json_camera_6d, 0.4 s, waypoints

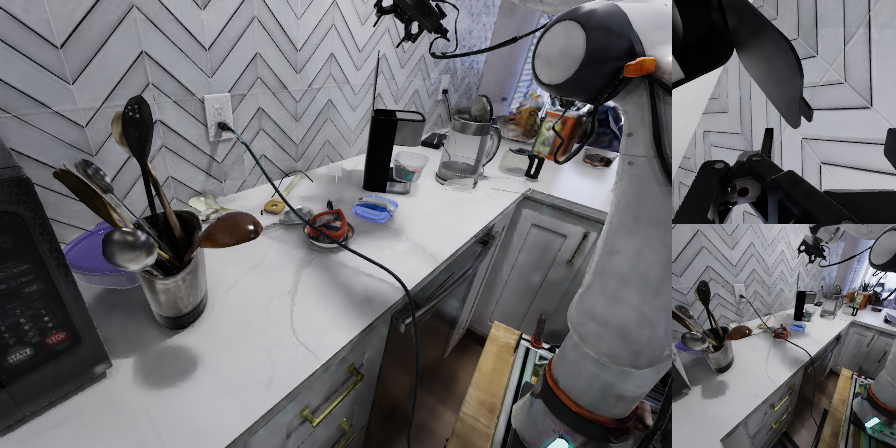R 142 -528 914, -41 26 88, -80 -57 -21, 80. Camera 476, 7 -85 -52
{"arm": {"position": [0.142, -0.528, 0.914], "rotation": [-0.443, 0.784, -0.434, -0.798, -0.566, -0.207], "gripper": 0.080}}

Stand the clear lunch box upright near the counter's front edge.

{"arm": {"position": [0.158, -0.518, 0.917], "rotation": [-0.449, 0.772, -0.450, -0.789, -0.579, -0.207], "gripper": 0.074}}
